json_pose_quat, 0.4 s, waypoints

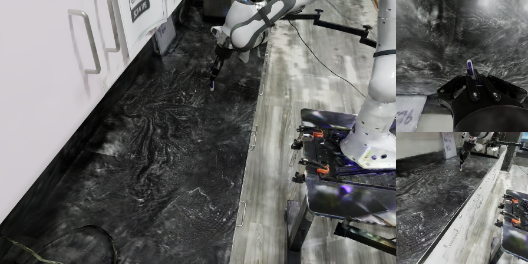R 610 -210 89, 31 0 -95, 1 100 0, 16. Camera 461 967 815, 14 -74 -66, -98 -18 0
{"arm": {"position": [0.610, -0.210, 0.089], "rotation": [0.158, 0.006, 0.987, 0.001], "gripper": 0.016}}

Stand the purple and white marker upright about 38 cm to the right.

{"arm": {"position": [0.611, -0.220, 0.074], "rotation": [0.163, 0.004, 0.987, -0.004], "gripper": 0.000}}
